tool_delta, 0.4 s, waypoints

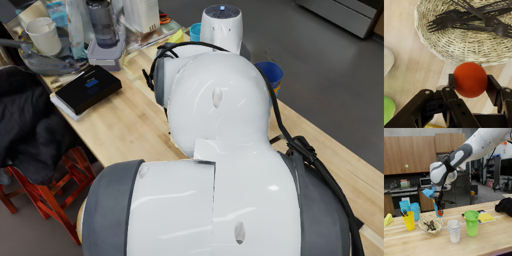R 57 678 562, 1 100 2, 54 -2 84, 44. Camera 813, -1 78 62, 100 1 0

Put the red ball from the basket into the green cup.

R395357435502500497460
